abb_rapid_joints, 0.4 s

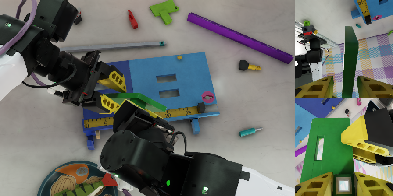R joints 69 81 70 -34 45 -101, 246 -7 259, 84 22 -50, 16 78 61, 22. L joints -25 103 94 -66 51 -99, 288 25 221, -19 -77 -61, 93 -33 13, 27. Camera 3 2 859, 40 -5 -91, -3 -100 4
T_ROB_R: MoveAbsJ [69.1,80.7,70.4,-33.9,44.6,-101.0], vmax, fine, tool0;
T_ROB_R: g_MoveTo 21.8;
T_ROB_L: MoveAbsJ [-25.1,103.0,94.0,-66.1,51.5,-99.0], vmax, fine, tool0;
T_ROB_L: g_MoveTo 27.1;

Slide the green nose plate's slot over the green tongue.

T_ROB_R: MoveAbsJ [69.1,80.6,70.4,-33.9,44.6,-101.0], vmax, fine, tool0;
T_ROB_R: g_MoveTo 0.0;
T_ROB_L: MoveAbsJ [-26.9,101.1,91.4,-61.1,50.4,-101.0], vmax, fine, tool0;
T_ROB_L: g_MoveTo 26.7;
